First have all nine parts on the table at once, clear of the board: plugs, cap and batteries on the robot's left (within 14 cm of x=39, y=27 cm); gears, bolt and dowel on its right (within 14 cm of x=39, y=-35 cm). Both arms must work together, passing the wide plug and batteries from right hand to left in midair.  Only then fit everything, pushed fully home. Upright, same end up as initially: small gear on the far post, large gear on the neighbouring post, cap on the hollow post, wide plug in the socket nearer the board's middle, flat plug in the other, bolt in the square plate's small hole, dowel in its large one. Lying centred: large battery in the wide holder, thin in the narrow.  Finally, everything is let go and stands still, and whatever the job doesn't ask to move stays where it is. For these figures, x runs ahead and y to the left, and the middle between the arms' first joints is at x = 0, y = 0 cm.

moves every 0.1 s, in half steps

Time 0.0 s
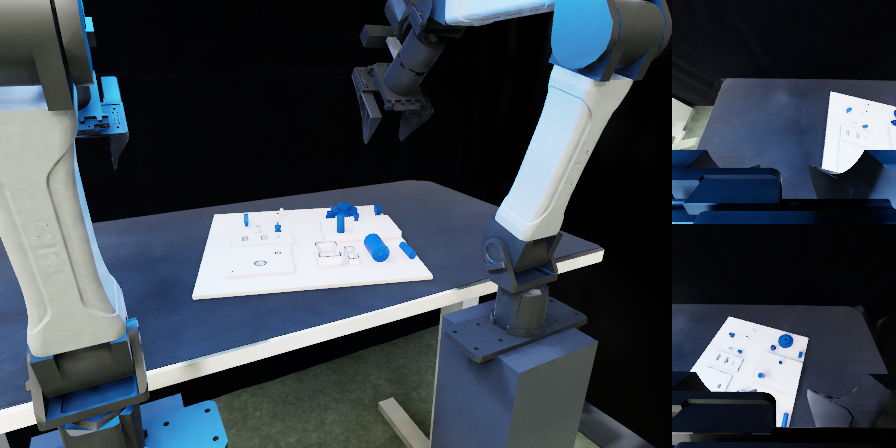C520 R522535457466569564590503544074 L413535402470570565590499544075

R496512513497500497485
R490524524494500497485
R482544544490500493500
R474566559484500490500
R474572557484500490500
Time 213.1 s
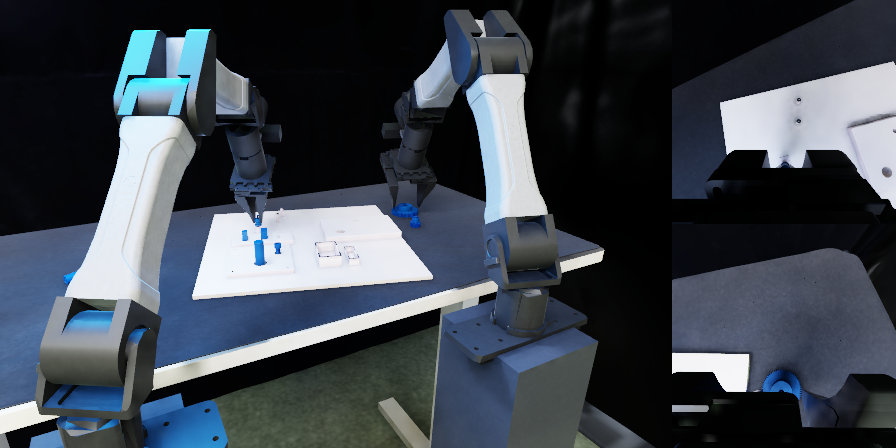C520 R541581498492586550599500516057 L461576463505586550600499491010

L499494501
L500494500
L500494500
L500494500
L500494500
L500496500
L500496500
L500496500
L500496500
L500496500
L500496500
L500496500
L500496500
L500496500
L500496500
L500496500
R499500499499500499460 L500502500499500499490
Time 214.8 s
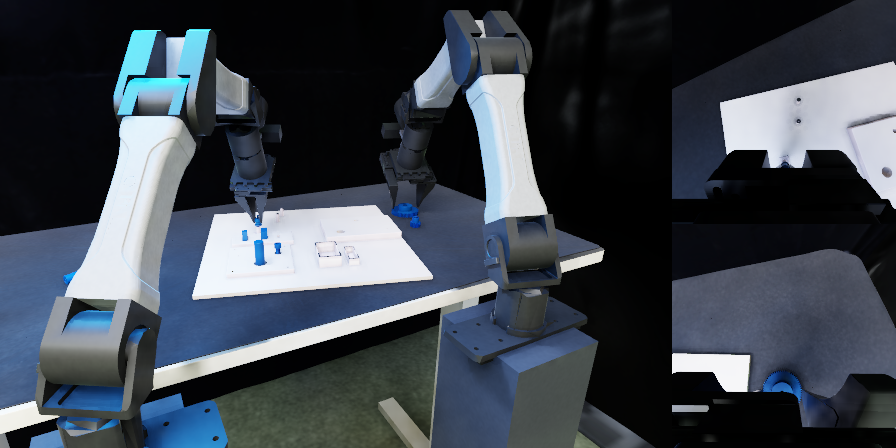C520 R541581498491586550599501517050 L461577463505586550600499491010

R499500499499500499460 L500508500
R501500499499502499460 L499514499497500500490
R503502494499502499471 L500518497494500500490
R503502494499502499472 L500518497
R503502494499502499472 L499518499
R503502494 L499518499
R503502494 L500518497
R503502494 L499518499
R501502496 L499518499
R501502496 L499518499
R501502496 L499518499
R501502496 L499516499
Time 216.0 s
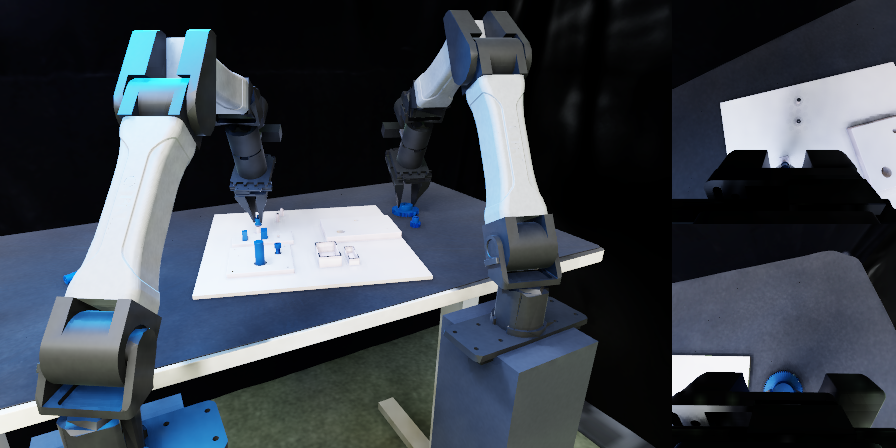C520 R540581499491586550599501516029 L461576463505586550600499491010

R501502496 L500518497
R501502496 L499518496
R501502496 L500516494
R501502496 L500514497
R501502496 L500506497
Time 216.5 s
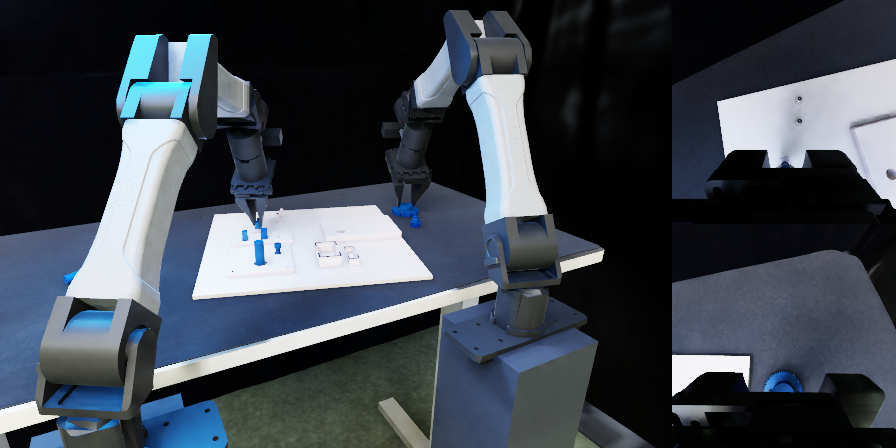C520 R540581499491586550599501516029 L461578463505587549600500491010

R501502496 L500502497
L500502497
hold
hold
L500502497
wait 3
L500502497
hold
hold
R501480499
R501458499 L503502497
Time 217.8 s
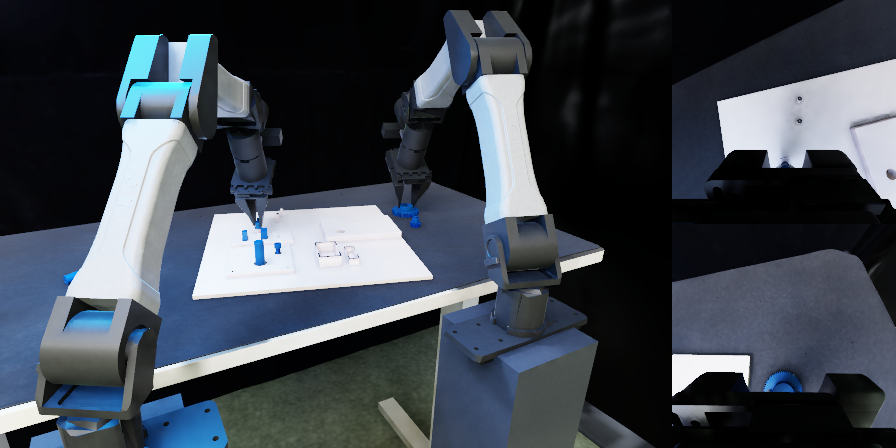C520 R540581498491586550599501516029 L461578463505587549600500491010

R501440499 L501502499
R500422500 L500502497
R497424508
R494428520511498503490
R493436524514498503490
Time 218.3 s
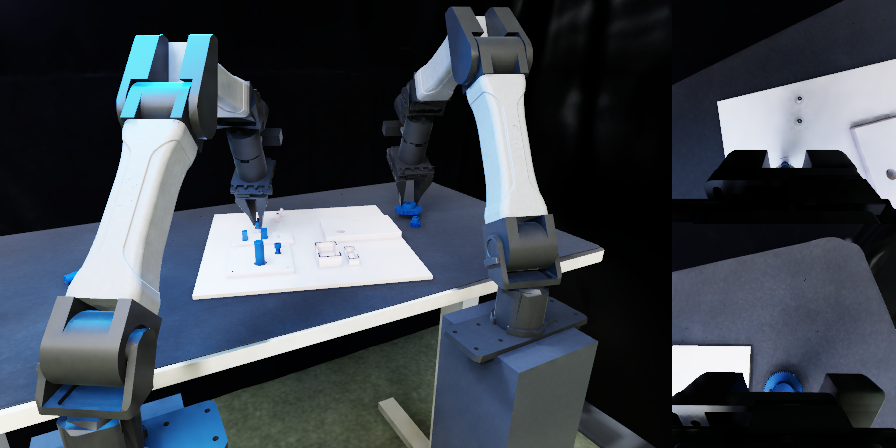C520 R541578495493590544599500516029 L461578463505587549600500491010

R493442527514498503490
R493442530517498503490
R491440534518498504490
R491446531517498503490
R493460524514498503490
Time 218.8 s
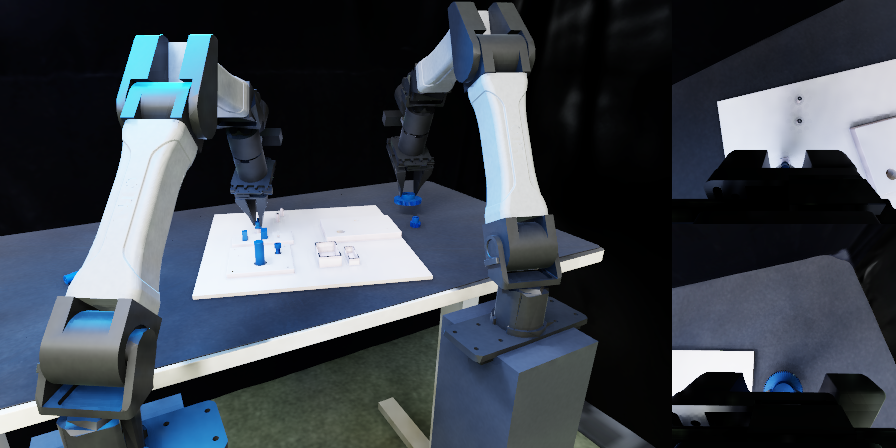C520 R541572497492587548599500516029 L461578463505587549600499491010

R497482511507498501490
hold
R499510501
R499510501
R499510501
R499510501
R499510501
R499510501
R500510500
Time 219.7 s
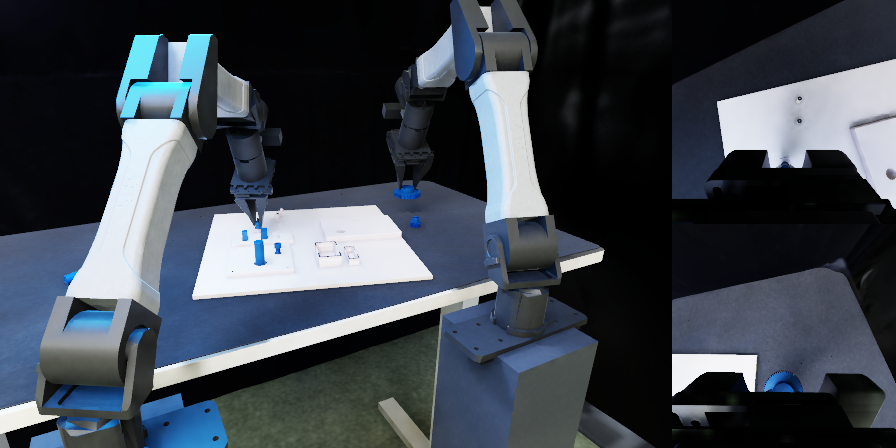C520 R541570498492586551599500516029 L461578463505587549600499491010

R500510500
R500510497
R500510497
R501510496
R501510496
R501510496
R500510497
R501510496
R484504493497496500490 L501502499500500500514
R466498489497494500490 L501502499500500500514
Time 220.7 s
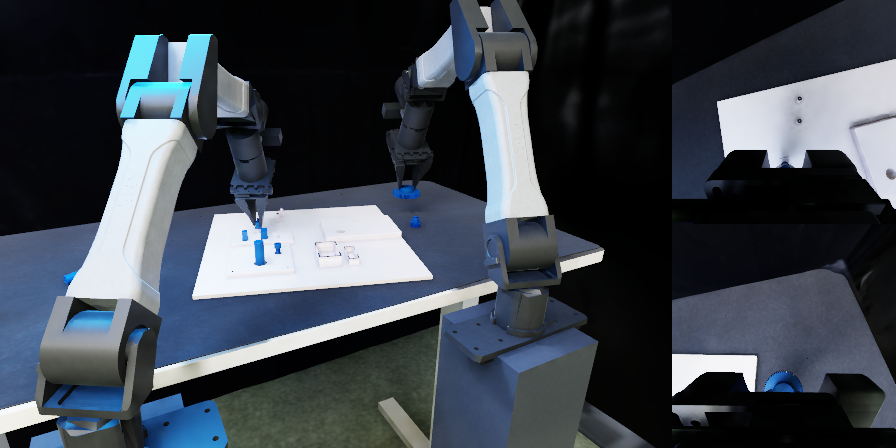C520 R540570499491586551599500517029 L461579462506588548600499491019

R439496482497488500490 L500486494500500500514
R418494477497482500490 L497460500
R412492474497482500490 L496438510510498501500
R414490473497482500490 L489420497510500501532
R418488477497484500490 L482402484511500503532
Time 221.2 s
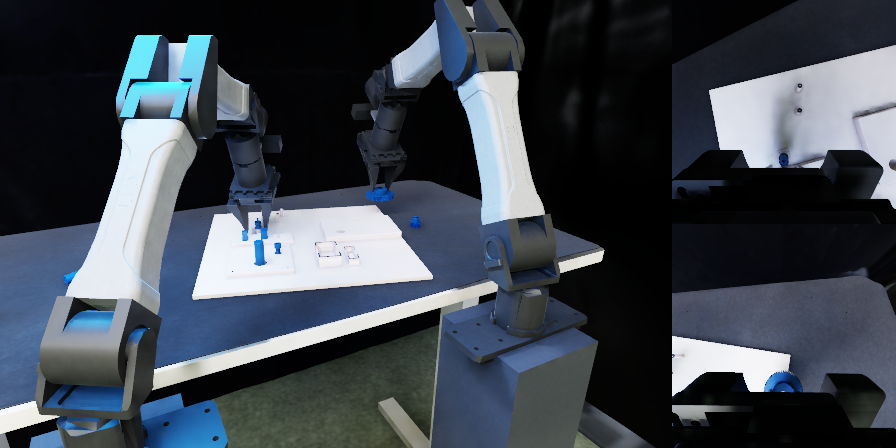C520 R523570494484586549595500531029 L461580458506590543600498490047

R419486479497484500490 L479384479513502501520
R448486487497492500490 L484390487516502501500
R446482486497492500490 L469404483521502501500
R442482484497490500490 L451426470524502501500
R429480483497488500490 L438440457523504503500
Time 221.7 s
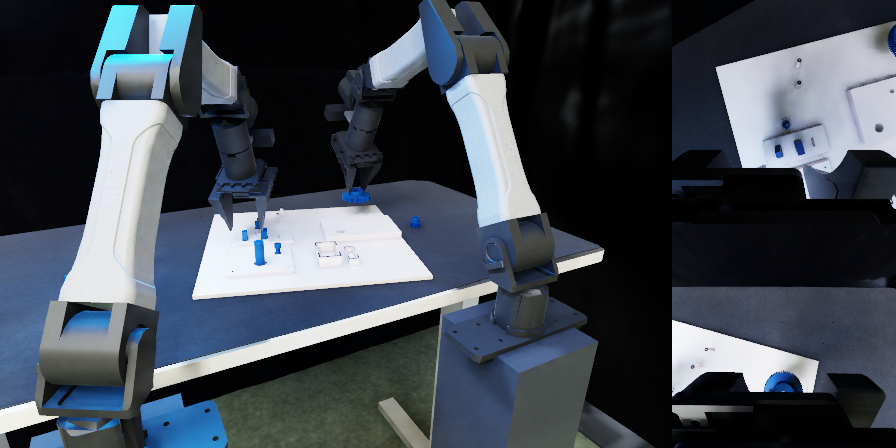C520 R509570491478586547591500541029 L457575444507593535599496488057

R442482482497490500490 L449434497531502503500
R439484479497490500490 L453428515540504503500
R439484479496490499490 L453426515542506503500
R429482480496488499490 L448430496540508503500
R445484484496492499490 L452430511538506504500
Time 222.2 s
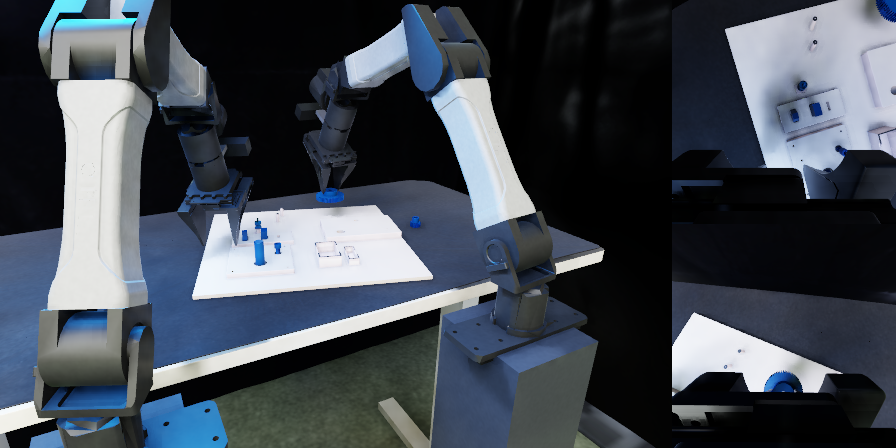C520 R494568488473585544586500552029 L448576430509594533599495487057

R442484479496492499490 L449432514540506506500
R442484479496490499490 L449436511540508506500
R432484477496488499490 L443440491537508506500
R446486480496492499490 L449438506535506507500
R443486474496490499490 L446440508537506509500
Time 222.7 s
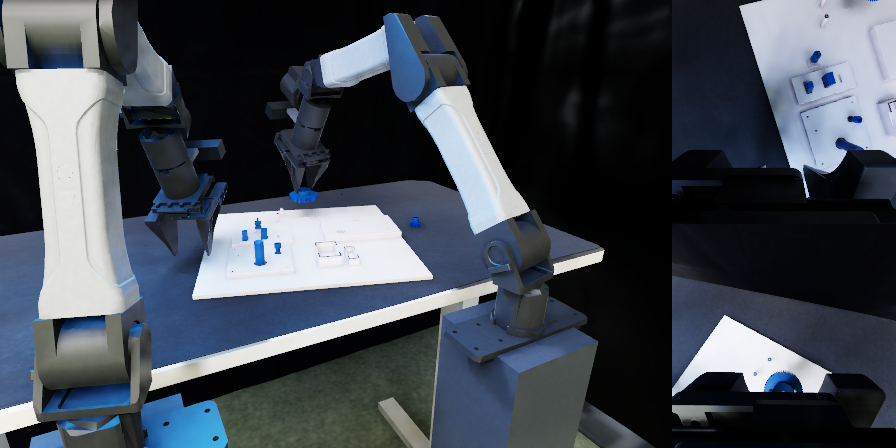C520 R481567485468585542580500560029 L440575419512593535599493485057

R442486476494490497490 L446442506537508509500
R434484476496488499490 L441448489534508509500
R446486477496490499490 L445446501533506510500
R468500476496492499490 L443448503534508511500
R484512484497496500490 L442450499534510511500
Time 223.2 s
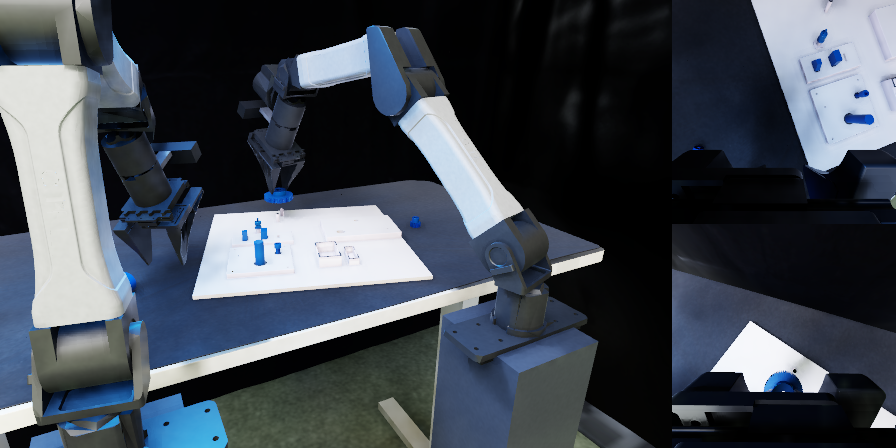C520 R468567482465585539574500567029 L433575409514592537598492482057

R487522490501498501490 L435454483531510511500
R492522497 L441452497530506513500
R496520499500500500490 L443454497528508514500
R492508503 L448456493527510513500
R492510503500500500490 L448460487524510513500
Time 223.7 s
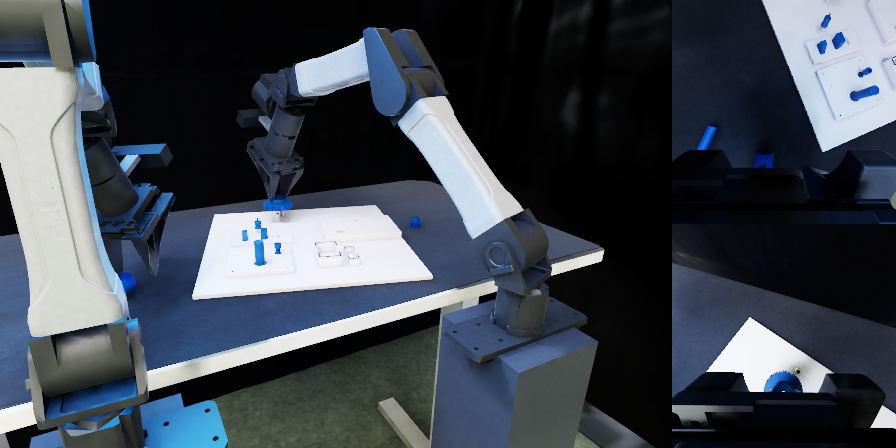C520 R468571481465585539574500567029 L426574400516590540597492479057

R494518500 L446460489523508514500
R496516499 L456462496521508513500
R496508499 L469462506520506514500
R496500499 L469464508518506513500
R494498500 L470462510517504514500
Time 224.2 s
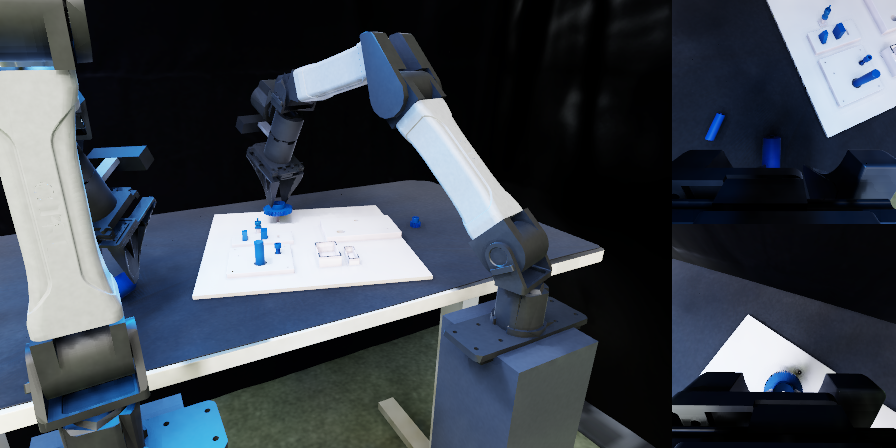C520 R468574481466586538574500567029 L421574394518589542597492476057

R496498499 L466462508517502514500
R496498499 L466464506517502514500
L466464506517502514500
L467464507517502514500
L469464508517502514500
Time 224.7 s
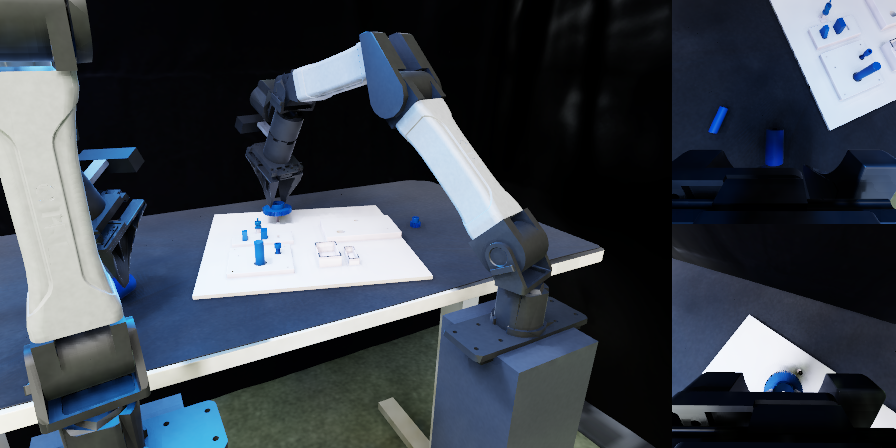C520 R467574481465586538574500567029 L419574391519589542597491476057

L470464513517502514500
L473464518517502514500
L475464520517500517500
L476464521516500516500
L475464523516500516500
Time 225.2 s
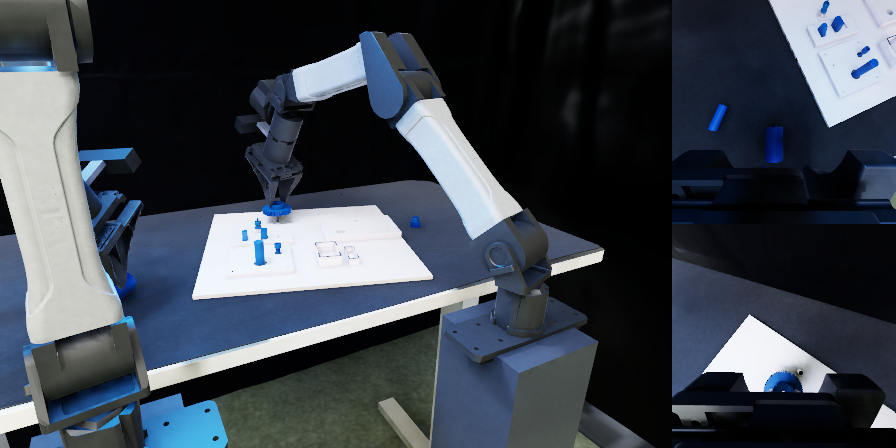C520 R467574480465586538574500567029 L418574390520588542596491475057

L473464524517500517500
L475466523516500516500
L476474521513498513500
L477484520510498510500
L480490517506498508500
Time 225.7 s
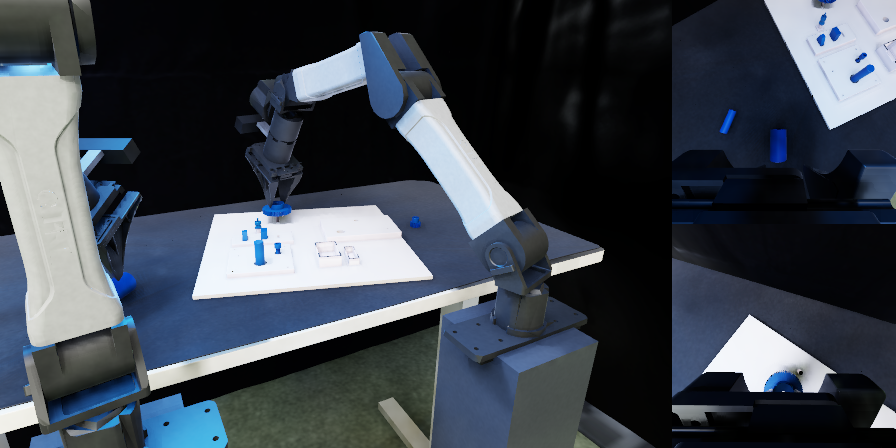C520 R467574480465586538574500567029 L417571392516587547596496474057

L484492513504498507500
L489492511
L493496507
hold
hold
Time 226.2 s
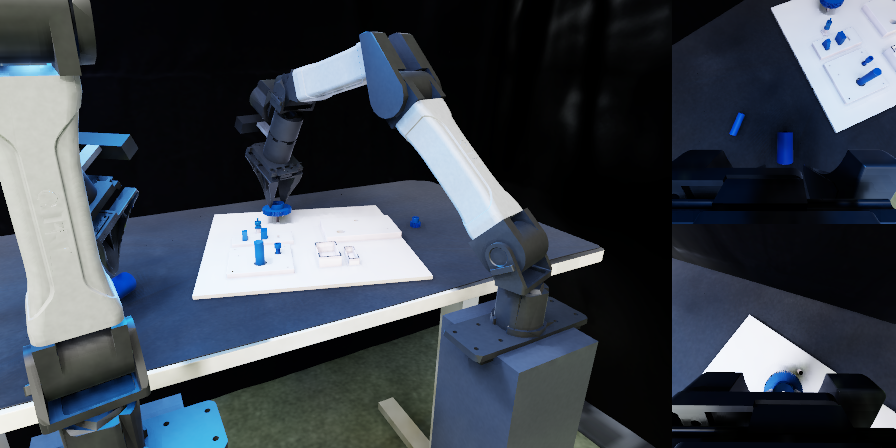C520 R467574480465586538574500567029 L415570394513586549597500474057

L503502497
L503502497
L503502497
L503502497
L503502497
L503502497
L503502497
L503502497
L503502497
L503502497
R501506501499500499490 L513514507
R501514501 L520524517
R501520499494500497490 L518542524
R503526497494500497490 L514562531497500497500
R506530497492500494490 L504572524
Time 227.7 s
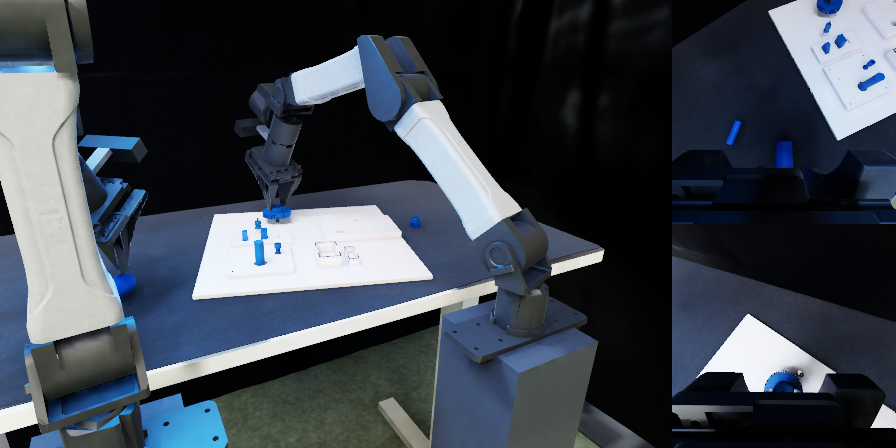C520 R467575481466587537574500567029 L416573398513586549596500473057

R510530493490500493490 L501576516
R513542490489500491490 L503556506
R516550487489500491490 L506538503
R516554484489500491490 L507526499
R514538486490500493490 L508524497
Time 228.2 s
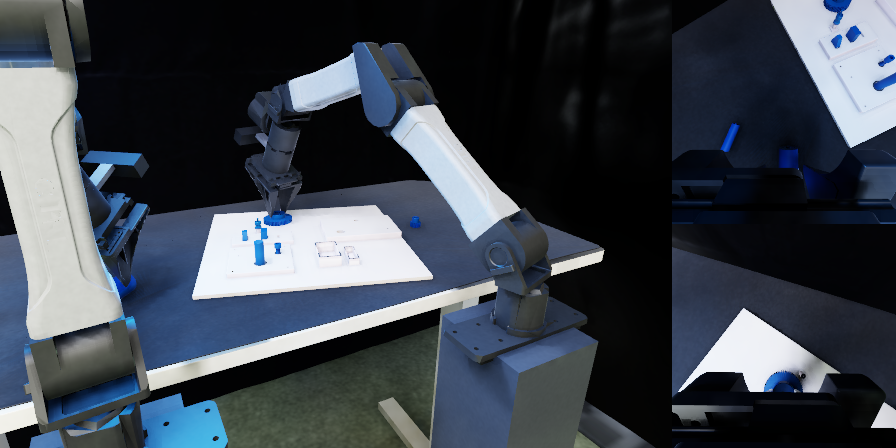C520 R467579481468588535574500567029 L415578400513586550597500474057

R514532486492500494490 L510526493
R514534486492500494490 L511526492
R511528489493500496490 L511524492
R511524492494500497490 L507518493
R508518494 L503506497
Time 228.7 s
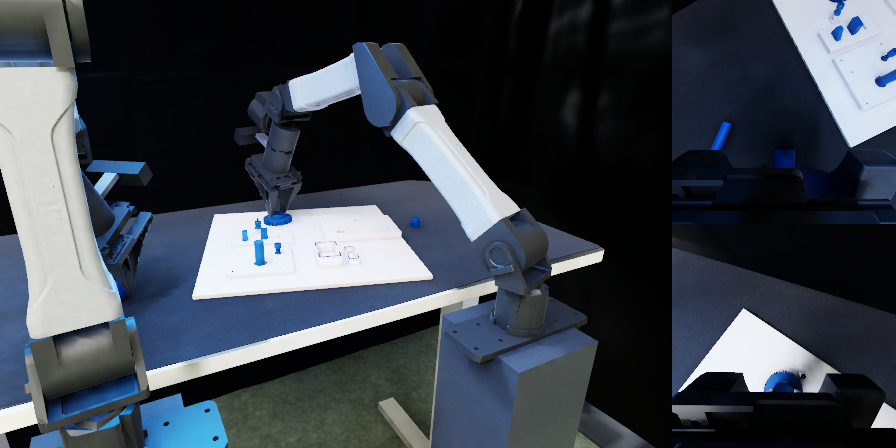C520 R467579481468588535574500567029 L416581399514587548597499474057

R507514496497500500490
R504510496
R504510496
R504510496
R504510496
R504510496
R506510497
R506510497
R504510496
R504510496
R504510496
R504510496
R503510494
R503510494
R503504497500500500490 L500500500501502501460
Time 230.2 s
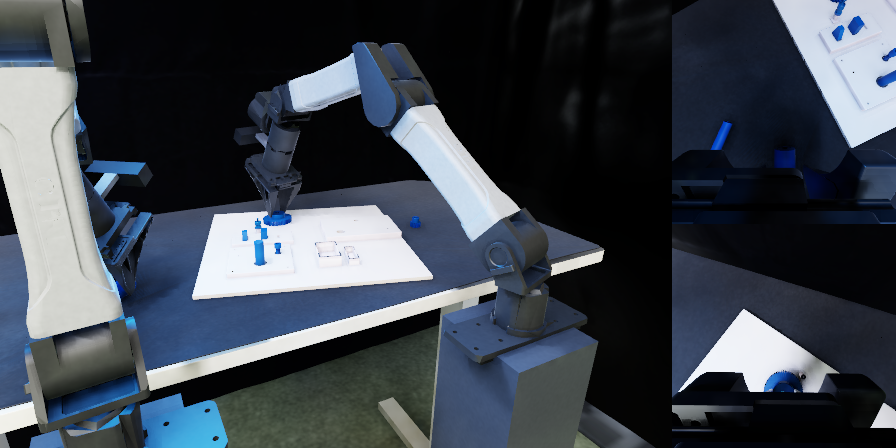C520 R467579481468588535574500567029 L416581399514587548597499475050

R501498499 L500500500500502500460
R500492500 L500498500501502501460
R499488501 L500496503503500500471
R497484503501500501490 L500498503503500500472
R497484503501500501516 L500496503503500500472
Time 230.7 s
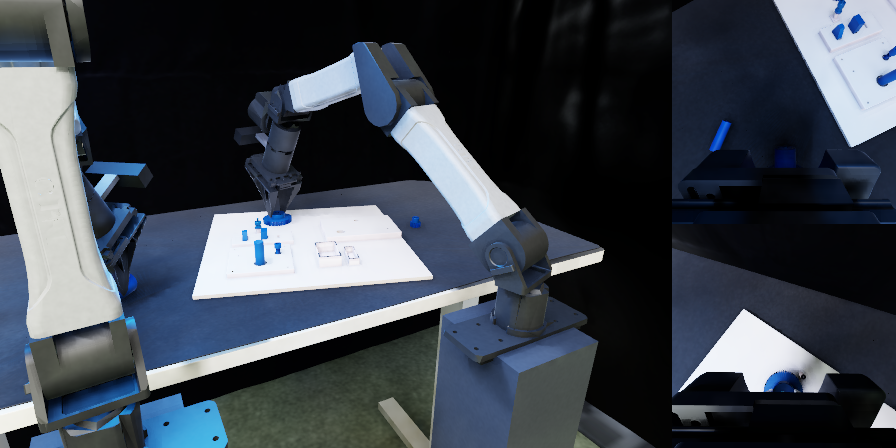C520 R467579481468588535574500567029 L416581399514587548597499475029

R497484503501500501516 L500496503
R497484503501500501515
R497486503
R497486503
R499486501
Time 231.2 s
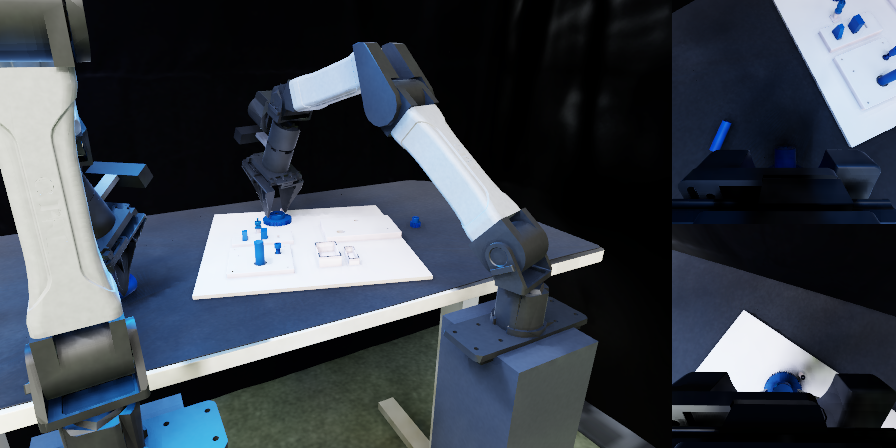C520 R467579481468588536574500567043 L416581399514587548597499475029

R499488501
R501494499
R503496497
R504500496
R504500496
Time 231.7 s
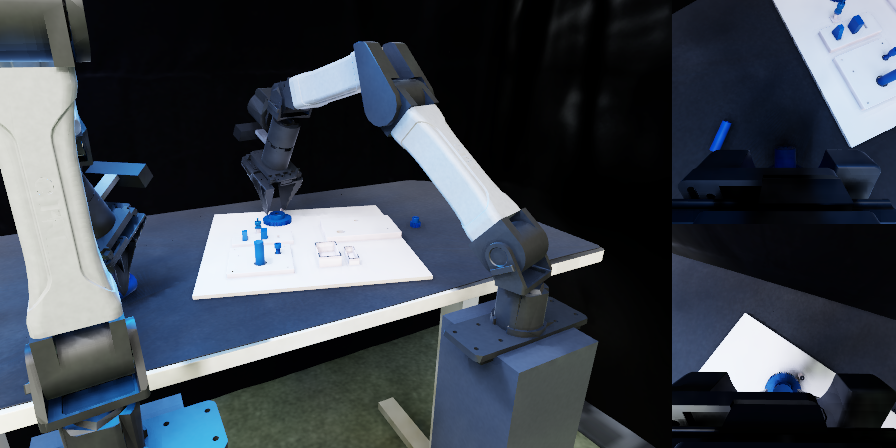C520 R467578481467587536574500567043 L417581399514587548597499475029

hold
hold
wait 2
R503480497 L497478500
R507460493 L499456499
R524446490501504501495 L500428500
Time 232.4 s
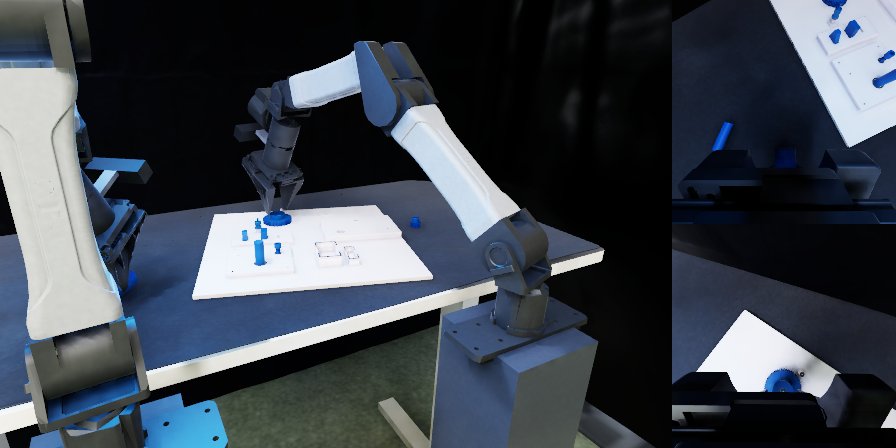C520 R468577480469588535574500567042 L417579399513586549597500474029

R538434487503506503495 L500406500
R554424486504510504500 L500396500
R575432487507514504500 L525412500494498497490
R589452493508520506500 L551434497489496494490
R593472497510522507500 L568452497484492493490
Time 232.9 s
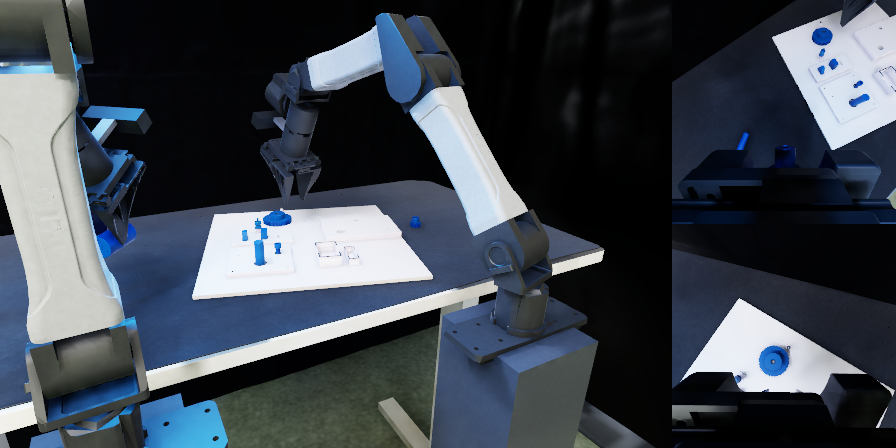C520 R480571475472589534578501562039 L419562403513584553596502473029

R589482507514522509500 L576472503483486494490
R581480513517522509500 L572482510483480497490
R578474516521522510500 L572490516484476499490
R549468521521516510500 L545490511489476500490
R552470518521518510500 L542492514490474501490
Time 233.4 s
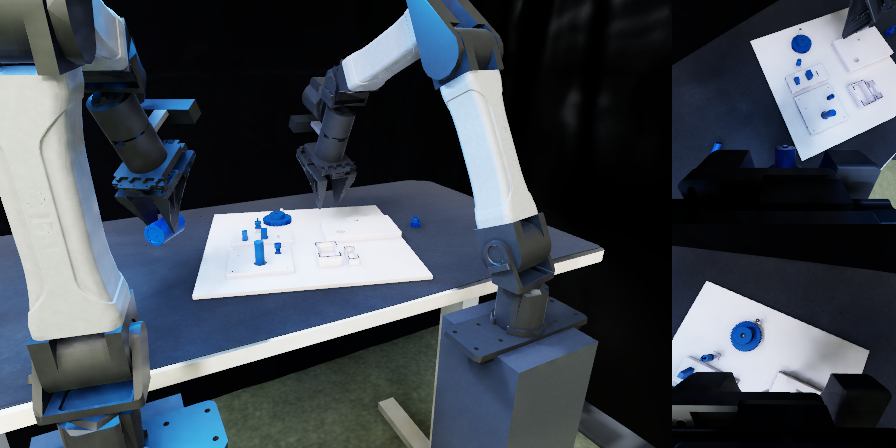C520 R496572473475589538585502553039 L436560406514586549597497476029

R561474518521518507500 L547494521492474503490
R582480509520522506500 L559494531492474503490
R565478514518518504500 L547494530494480503490
R565476517518518504500 L542500534492478503490
R566478516521518504500 L545506534490474504490
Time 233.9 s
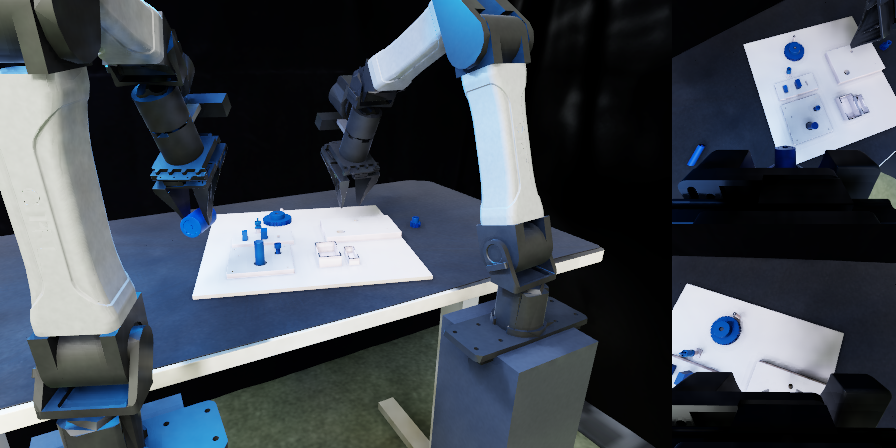C520 R508572472476587543589502545039 L448558410511587548599497484029

R583484507520522503500 L559508540490474504490
R568484509517518503500 L548508528490480504490
R566482513518518501500 L545508528490478504490
R569482513518518501500 L547508533490476504490
R586486504518520501500 L559510537489474506490
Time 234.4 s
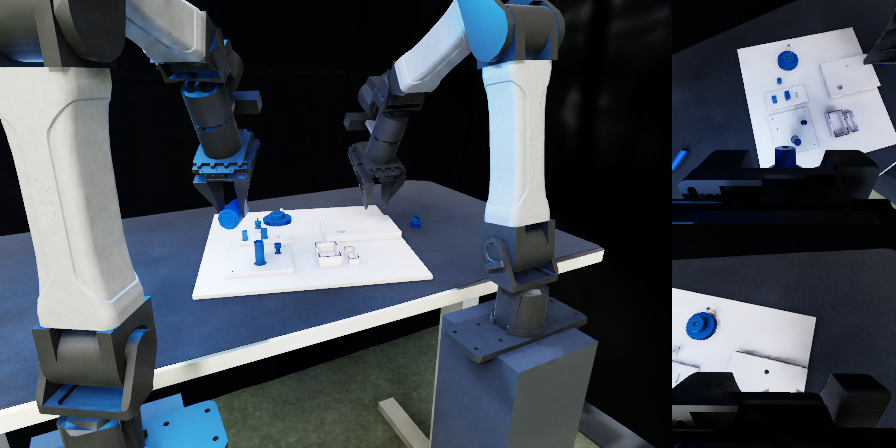C520 R522572470480586547594502534039 L462557417507587548600496492029

R569484507517516500500 L548512523487480504490
R566486507517514500500 L548514517486478506490
R566486507517514500500 L548516517484476507490
R581490502517516500500 L559516526484476507490
R565488503516512499500 L547518516487482507490
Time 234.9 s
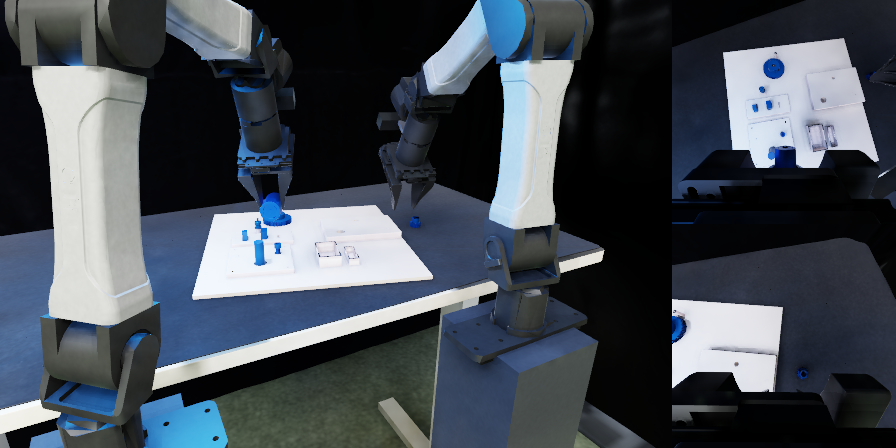C520 R536572469487585552598502521039 L476556423505588547600495499029

R548488506516506499500 L547520513486480506490
R535488507516502499500 L547520516484478507490
R538490504514502497500 L561518527486476508490
R533490504513502499500 L545520517486482508490
R520488506513500499500 L547530510486482508490
